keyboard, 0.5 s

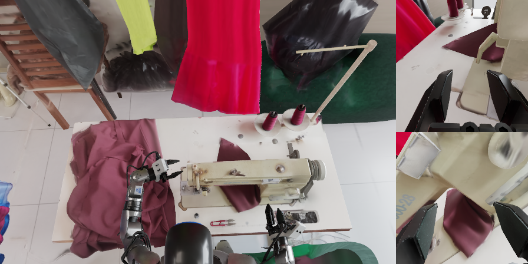R 266 990 174, -4 18 98, 69 71 -11, 65. L -88 1007 344, 89 28 36, 35 9 -93, 40. Camera 1122, -1 90 44, 100 1 0

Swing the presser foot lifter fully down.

esc
